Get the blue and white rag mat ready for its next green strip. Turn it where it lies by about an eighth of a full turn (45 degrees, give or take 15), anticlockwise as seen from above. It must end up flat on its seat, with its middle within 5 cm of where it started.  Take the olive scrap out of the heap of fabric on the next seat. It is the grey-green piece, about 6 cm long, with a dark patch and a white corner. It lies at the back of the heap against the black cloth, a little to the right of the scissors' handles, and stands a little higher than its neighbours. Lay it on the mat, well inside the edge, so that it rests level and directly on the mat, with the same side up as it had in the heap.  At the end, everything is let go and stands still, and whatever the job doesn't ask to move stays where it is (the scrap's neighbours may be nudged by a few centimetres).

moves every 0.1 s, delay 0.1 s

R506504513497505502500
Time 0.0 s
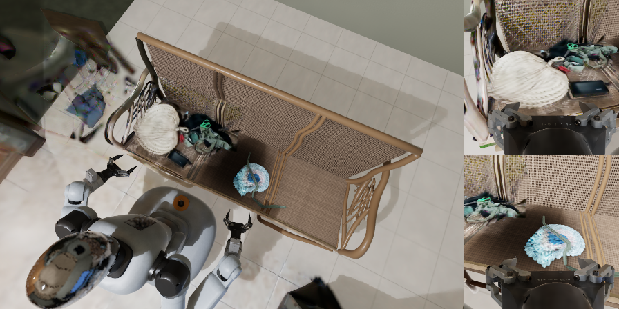C576 R507806254514558580599498484102e441765124 L355809321551558563577501436102e312773183

R512509526494510504500
R508502531497507503500e582477489
R504510527493506503500e601462494
R507516527491508504500
R505515524492506503500e577486524
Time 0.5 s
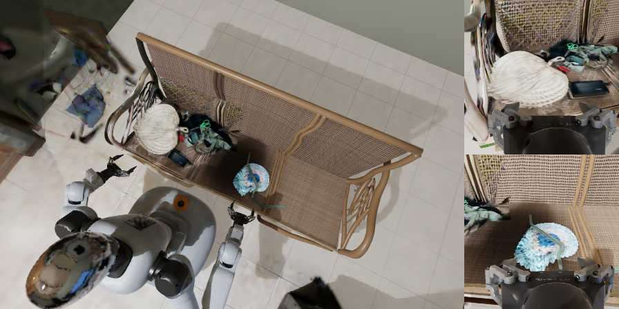C576 R514810264523566571594503466102e468761125 L355809321551558563577501436102e312773183

R508513526494507502500e564497534
R511515529494509503500
R510511527495507503500
R511510530495508503500e537514546
R513514531494510503500e535518554
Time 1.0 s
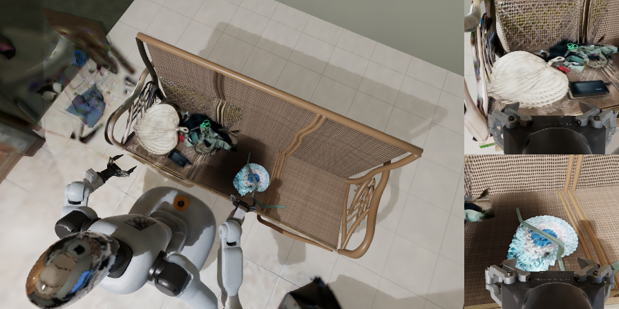C576 R518818276529576558587504452102e496763143 L355809321551558563577501436102e312773183

R512511528495508502500
R511512529496509503500
R511516530495511504500e512523553
R509514527495508504500e515511546
R511513524495507503500
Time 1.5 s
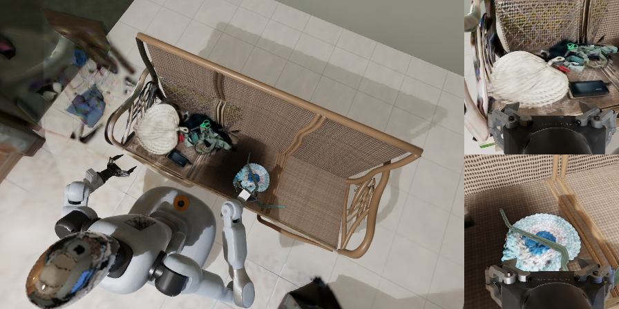C576 R523826288533584544577503437102e505773166 L355809321551558563577501436102e312773183

R510515521496508503500
R507515519496508503500e507504534
R506512515497506502500e514494527
R507509511497504500500
R505509508497504501500
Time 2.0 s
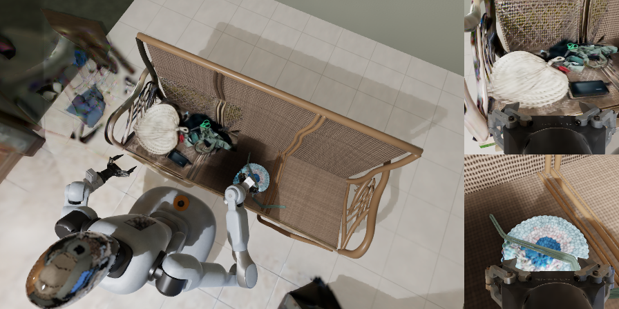C576 R527833296534588534569501427102e509776182 L355809321551558563577501436102e312773183

R502508507498503502500e510492513
R502506505499503501500e515485510
R505504503
R502505504498501501500
R503505504498502501500e509490510
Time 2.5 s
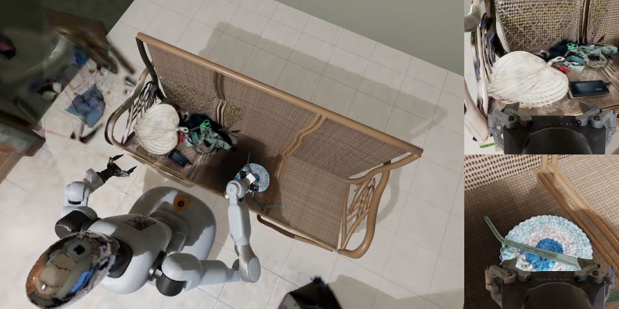C576 R528837298534590529565500424102e512773188 L355809321551558563577501436102e312773183

R502505505499502501500e512486510
R504503503
R502501501
Re504495502
Re504495502
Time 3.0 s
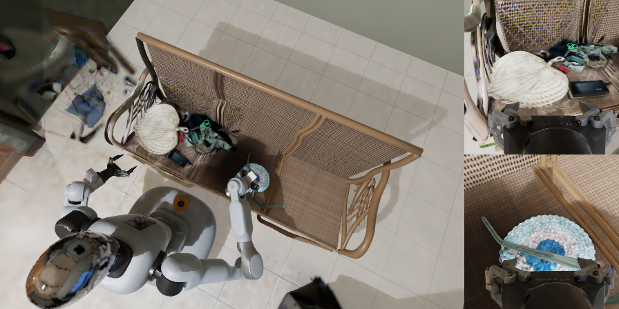C576 R528838300533590527564500423102e515770191 L355809321551558563577501436102e312773183

hold
hold
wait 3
R500509501
R501517502499501500500
R501521499
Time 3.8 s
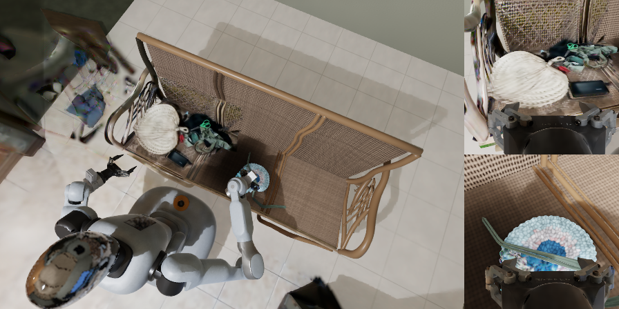C576 R529840300533590528564500423102e516769192 L355809321551558563577501436102e312773183

R500520499e504494504
R500516498e507491503
R502510498
R502506499
R502505499
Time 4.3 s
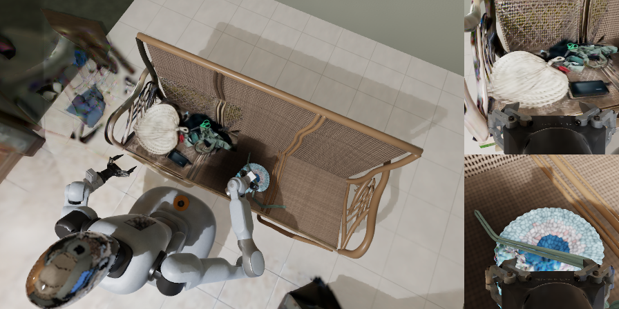C576 R528847301533590527563500422102e517768193 L355809321551558563577501436102e312773183

R500504499500493499500e508488497
R499504499500486499500e512481492
R498504496498483500500
R497504496498484500500
R498504497499484500500
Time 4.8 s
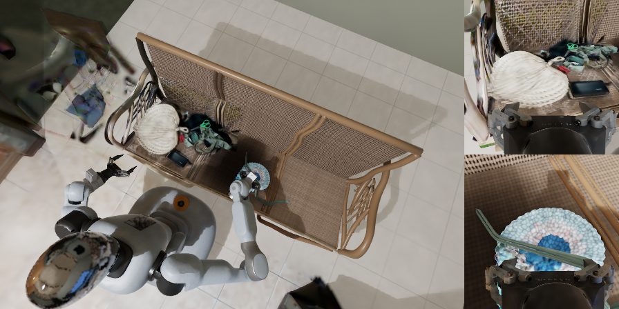C576 R529847302528590534576500436102e520762191 L355809321551558563577501436102e312773183

R497504496499483500500e512477494
R497504496498483500500e513474496
R498504495498483499500
R499503496498484500500
R500504495498484500500
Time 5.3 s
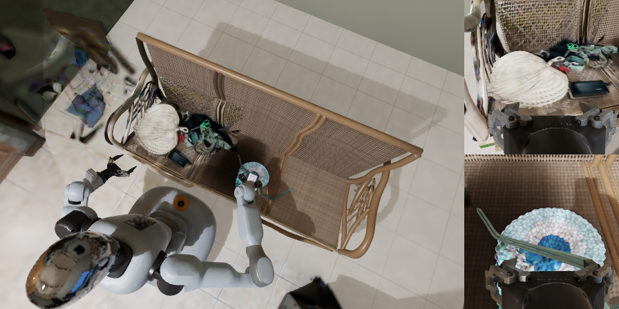C576 R527847303517590541593500462102e525753188 L355809321551558563577501436102e312773183

R501504496499484500500e509478500
R501504495499484500500e509477502
R502503495498484499500
R501503495498484499500
R502498495499491499500
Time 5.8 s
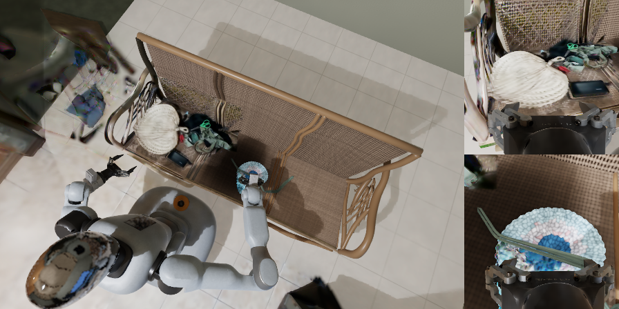C576 R526847303504590544600500492102e528744188 L355809321551558563577501436102e312773183

R503493495e505485500
R502481497e506479500
R501471500
R501478502
R500492502
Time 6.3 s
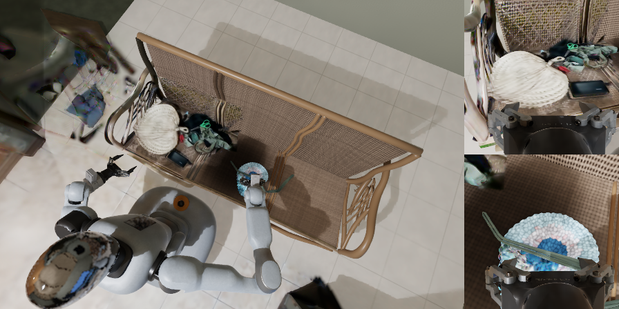C576 R527840302502590543600499496102e530737187 L355809321551558563577501436102e312773183

hold
hold
hold
hold
R490494510500503500470
R481488520500505500470
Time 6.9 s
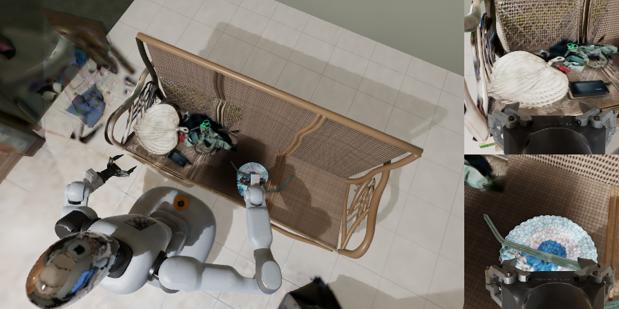C576 R527839302503590543600499495099e530736188 L355809321551558563577501436102e312773183

R475484525500503500477e503493526
R477486526500504500494
R478488528501505500500
R473490529501504500500
R474491529501504500500e498500533
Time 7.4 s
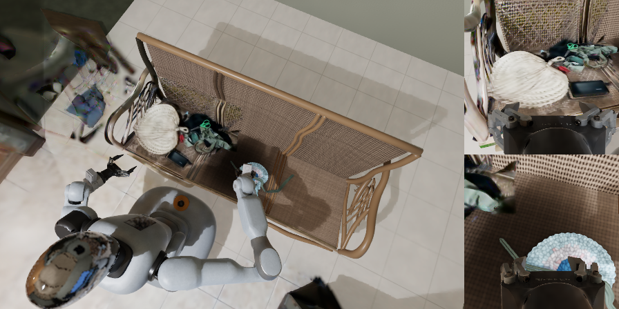C576 R516834313507591542599499485072e531736200 L355809321551558563577501436102e312773183

R473492530501505500500e497497537
R477493529500505499500
R476495529500505500500
R476496529501506500500
R477496529501506500500e490499537
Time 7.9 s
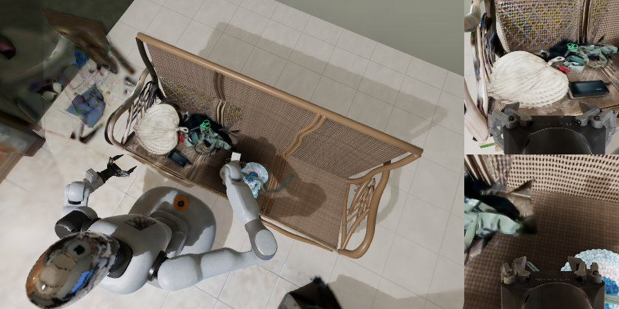C576 R503831327511591541597499476072e528738218 L355809321551558563577501436102e312773183

R475498529500505500500e488497539
R478498529500505499500
R477499529500506500500
R477500528500506500500
R476500529501506500500
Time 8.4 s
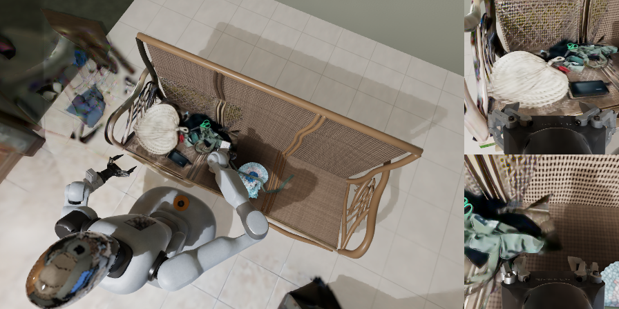C576 R490830341515590540594500466072e520739236 L355809321551558563577501436102e312773183

R476502528500506500500
R476504527500506500500
R476504528500506500500
R476505527500506501500
R477505526500506501500
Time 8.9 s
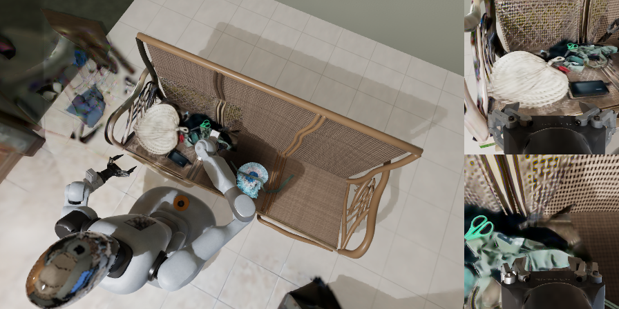C576 R478831355519590539590500456072e508743252 L355809321551558563577501436102e312773183

R481506522500505500500
R485506518500503500500
R489505513499503500500
R492504510
R492504509
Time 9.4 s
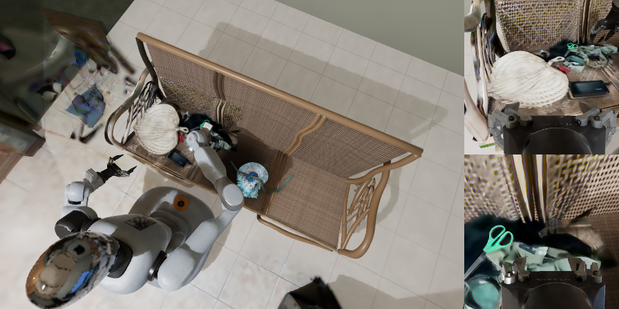C576 R469833365521590537587500451072e497745262 L355809321551558563577501436102e312773183

R494505507
R495504505
R496503504
R497503504
R496504504
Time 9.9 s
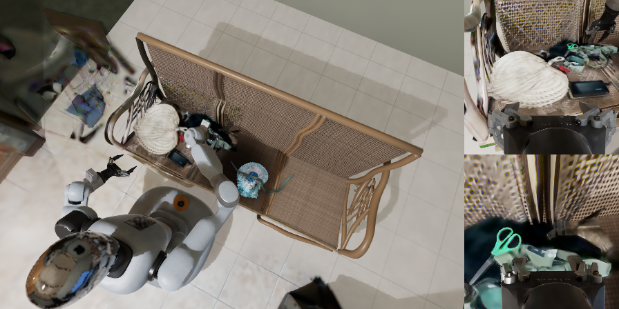C576 R466834368521590537587500450072e492746265 L355809321551558563577501436102e312773183

R496504504
R497504502
R499503501
R501502499
hold
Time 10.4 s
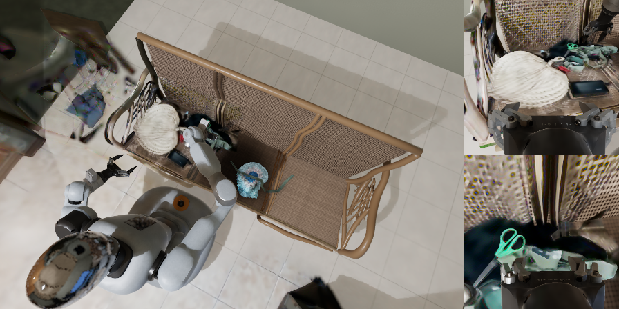C576 R465834370521590537587500450072e490746266 L355809321551558563577501436102e312773183

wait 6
R500509503
R501518507
R502520506
R504515504
R504510504
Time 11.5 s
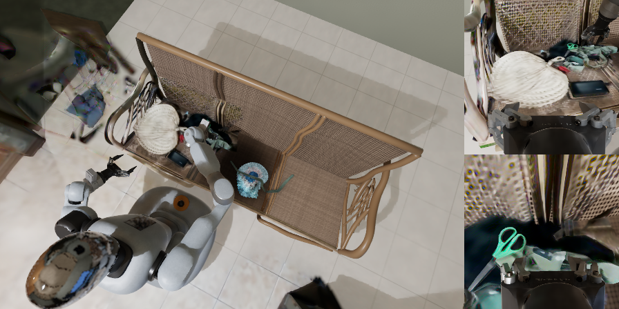C576 R465840372521590537587500451072e487748267 L355809321551558563577501436102e312773183

R503508503
R502505502
R501503501
R501501501500500500460
R501501501500500500460
